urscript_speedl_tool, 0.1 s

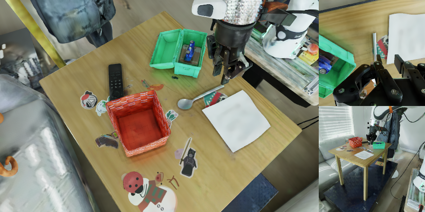R 162 460 315, 4 98 -21, 44 -20 -87, 32. Camera 550, 0 90 44, 100 0 0

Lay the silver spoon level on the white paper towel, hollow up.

speedl(in_tool([-0.057, -0.008, -0.010, 0.29, 0.01, -0.07]), a=5)
rq_move(164)
